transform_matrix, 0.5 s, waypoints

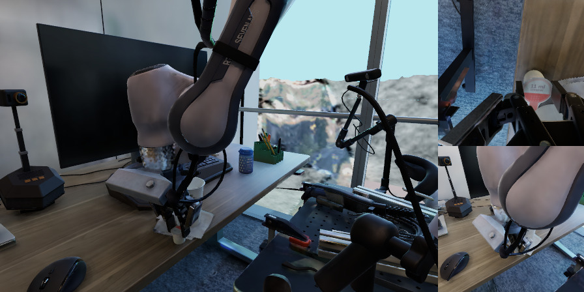R 501 284 32, 3 -17 -98, 99 15 0, 37. Camera 120 610 340, 61 -76 -23, -78 -63 0
matrix: -0.147 0.989 0.027 0.501 0.974 0.150 -0.171 0.284 -0.173 0.002 -0.985 0.032; gripper: 0.037

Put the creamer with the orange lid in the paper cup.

matrix: -0.422 0.905 0.060 0.498 0.896 0.426 -0.123 0.296 -0.137 0.003 -0.991 0.152
